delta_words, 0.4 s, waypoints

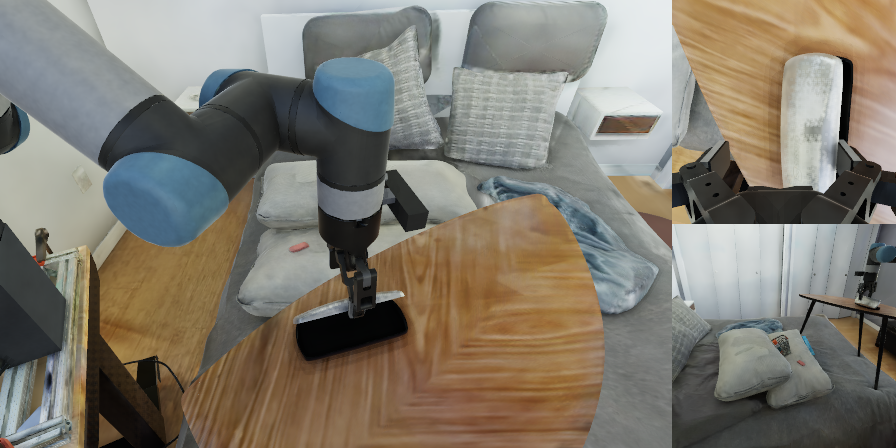R 12 419 341, -2 100 -1, 29 0 -96, 85. Camera 455, 0 66 75, 100 0 0

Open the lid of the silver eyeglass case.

R left 8 up 14 away 27 tipaway 3 tipleft 1 open 1
